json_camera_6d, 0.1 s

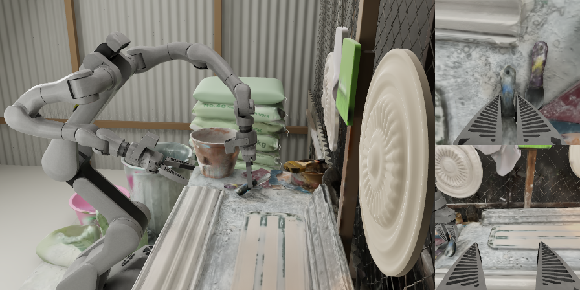R -105 108 1595, 93 37 2, -12 35 -93, 118. L 143 164 1885, 11 94 33, 7 -34 94, 28. Camera 865, 0 -94 -34
{"right": {"position": [-0.105, 0.108, 1.595], "rotation": [0.345, -0.864, -0.367, -0.121, 0.347, -0.930], "gripper": 0.118}, "left": {"position": [0.143, 0.164, 1.885], "rotation": [-0.991, 0.077, 0.106, 0.075, -0.337, 0.939], "gripper": 0.028}}

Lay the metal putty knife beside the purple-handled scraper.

{"right": {"position": [-0.105, 0.108, 1.595], "rotation": [0.345, -0.864, -0.367, -0.121, 0.347, -0.930], "gripper": 0.118}, "left": {"position": [0.142, 0.173, 1.887], "rotation": [-0.991, 0.065, 0.113, 0.085, -0.336, 0.938], "gripper": 0.022}}
